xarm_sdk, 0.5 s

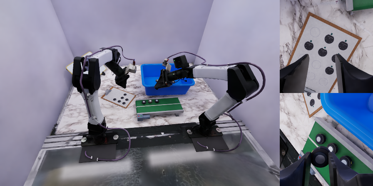R 263 -58 159, 32 79 -52, 45 -61 -65, 27. L 308 151 149, -3 -60 -80, -99 11 -4, 40. Camera -386 112 710, 73 -6 -68, -8 -100 0
right.set_servo_cartesian([263.4, -58.2, 159.0, -128.9, -33.9, 1.9])
right.set_gripper_position(254)
left.set_servo_cartesian([308.1, 150.8, 148.7, -177.2, -36.9, -97.8])
left.set_gripper_position(375)

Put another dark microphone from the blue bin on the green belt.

right.set_servo_cartesian([244.1, -83.7, 133.6, -160.1, -38.5, 31.3])
right.set_gripper_position(140)
left.set_servo_cartesian([307.4, 203.7, 107.1, -179.9, -13.9, -97.7])
left.set_gripper_position(378)
